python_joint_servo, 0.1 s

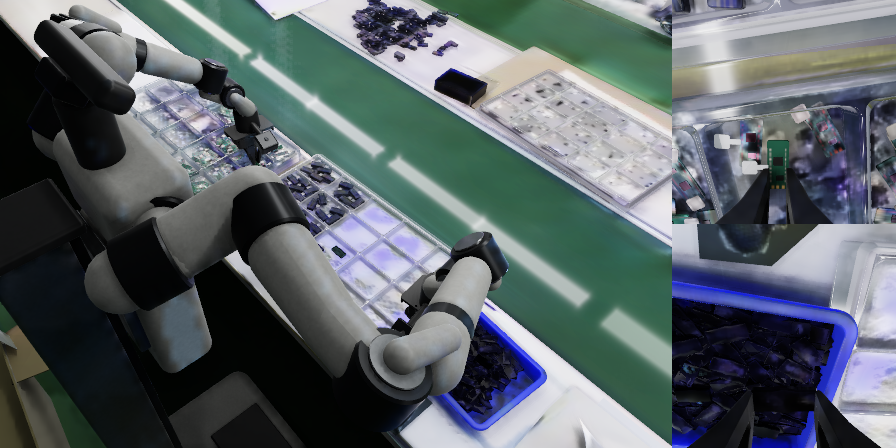R joints -15 83 -20 -122 -61 -67 -45, 325 -305 100, 1 0 -100, -11 99 0, 31. L joints -38 70 -57 -95 -8 4 -57, 394 329 36, -2 -15 -99, -99 12 0, 9. Camera -160 -621 981, 44 51 -74, 76 -65 0
right.servo_j([-0.257, 1.441, -0.356, -2.135, -1.063, -1.172, -0.791])
right.gripper.move(0.031)
left.servo_j([-0.666, 1.222, -0.998, -1.660, -0.137, 0.064, -0.993])
left.gripper.move(0.009)

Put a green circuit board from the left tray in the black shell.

right.servo_j([-0.252, 1.440, -0.358, -2.140, -1.068, -1.168, -0.791])
right.gripper.move(0.023)
left.gripper.move(0.003)
